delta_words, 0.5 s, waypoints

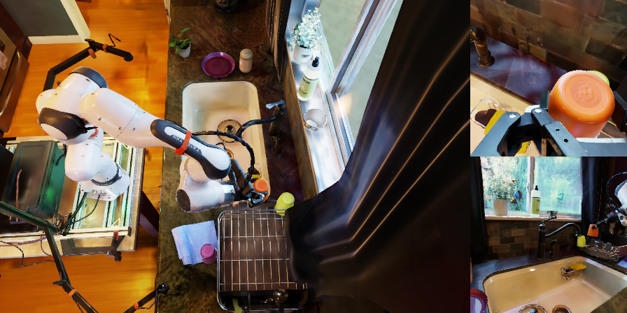R 112 1050 410, 74 58 35, 49 -10 -87, 63. Camera 1284, 1 89 46, 100 -2 0

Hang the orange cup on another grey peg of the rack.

R left 2 down 45 near 1 tipright 1 close 40
